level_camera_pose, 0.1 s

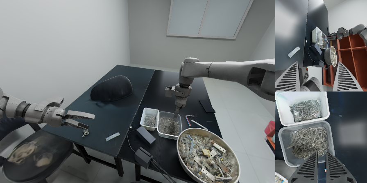R 261 579 522, 1 100 -1, 38 0 92, 25. L -240 451 355, 87 48 13, 50 -85 -17, 119. Base. Camera 669, 0 59 81, 100 0 0
R565645381501600499538500592025 L440613339587548513550415483119 B500500500

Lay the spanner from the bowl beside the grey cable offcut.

R565642380501600499538500592027
